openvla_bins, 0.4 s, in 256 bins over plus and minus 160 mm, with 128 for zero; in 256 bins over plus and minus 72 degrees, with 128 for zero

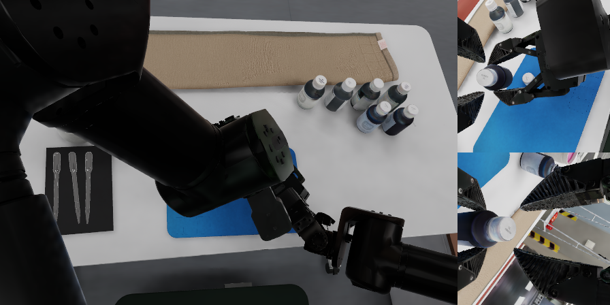R 37 -18 857, -52 -73 46, 78 -62 -10, 48. L 35 -8 776, 9 -6 99, -90 42 10, 41. Camera 855, 18 -37 -91

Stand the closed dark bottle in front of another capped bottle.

128 128 128 128 128 128 81 127 128 125 128 128 128 115
